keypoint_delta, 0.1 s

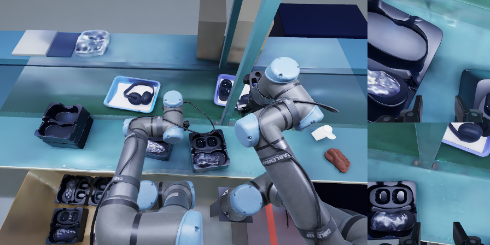R 261 692 403, 1 99 17, 99 -3 12, 42. L -49 919 417, 0 100 0, 97 0 24, 43. Camera 1068, -1 89 46, 100 1 0

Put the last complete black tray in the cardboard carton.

R500500500 L555493471497499495504499505
